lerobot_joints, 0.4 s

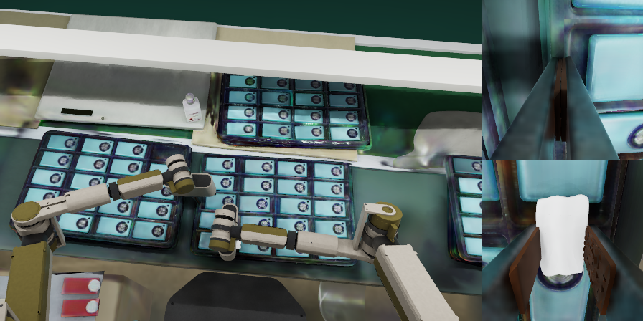R joints -33 99 -77 -123 -90 -5, 351 34 39, 0 -4 -100, -100 -2 0, 30. L joints 23 68 -83 -72 73 -64, 493 160 37, 1 -12 -99, 2 -99 12, 0. Camera 70 -13 1261, 43 3 -90, 9 -100 1
{"right_j1.pos": -32.5, "right_j2.pos": 98.9, "right_j3.pos": -76.6, "right_j4.pos": -122.6, "right_j5.pos": -89.6, "right_j6.pos": -5.1, "right_grip.pos": 36, "left_j1.pos": 23.5, "left_j2.pos": 67.9, "left_j3.pos": -83.4, "left_j4.pos": -72.0, "left_j5.pos": 72.5, "left_j6.pos": -63.8, "left_grip.pos": 0}

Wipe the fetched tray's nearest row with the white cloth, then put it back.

{"right_j1.pos": -32.4, "right_j2.pos": 94.4, "right_j3.pos": -81.3, "right_j4.pos": -122.5, "right_j5.pos": -90.0, "right_j6.pos": -4.9, "right_grip.pos": 28, "left_j1.pos": 23.5, "left_j2.pos": 67.9, "left_j3.pos": -83.4, "left_j4.pos": -72.0, "left_j5.pos": 72.5, "left_j6.pos": -63.8, "left_grip.pos": 0}
